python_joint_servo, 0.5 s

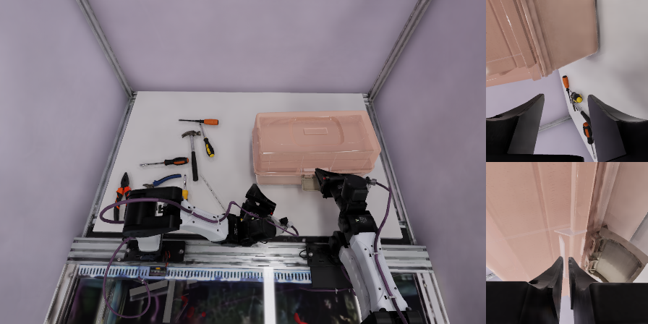R joints 3 25 12 -12 -2 90, 249 -250 143, 91 8 -41, -41 -3 -91, 8. L joints -86 103 44 13 -56 53, 186 -26 98, 87 -33 -37, -32 19 -93, 57. Camera -205 -8 944, 52 2 -85, 3 -100 -1
right.servo_j([0.047, 0.434, 0.205, -0.208, -0.038, 1.568])
right.gripper.move(0.008)
left.servo_j([-1.494, 1.798, 0.765, 0.232, -0.981, 0.927])
left.gripper.move(0.057)

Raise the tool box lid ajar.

right.servo_j([0.046, 0.433, 0.206, -0.207, -0.037, 1.556])
right.gripper.move(0.000)
left.servo_j([-1.504, 1.802, 0.797, 0.305, -0.980, 0.972])
left.gripper.move(0.058)
